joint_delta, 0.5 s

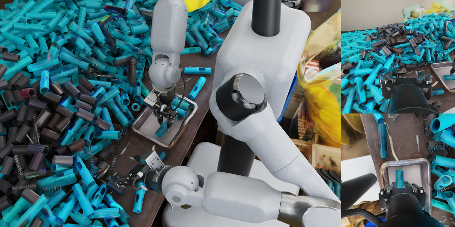R joints -136 -90 74 110 121 -38 21, 276 31 34, 0 -1 -100, 98 -18 0, 29. L joints 120 -71 -69 -137 -27 29 30, 296 316 156, 78 -23 -58, -28 -96 2, 88. Camera -105 830 1217, 26 -57 -78, -91 -41 0

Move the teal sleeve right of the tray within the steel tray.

R618505466555093531181490
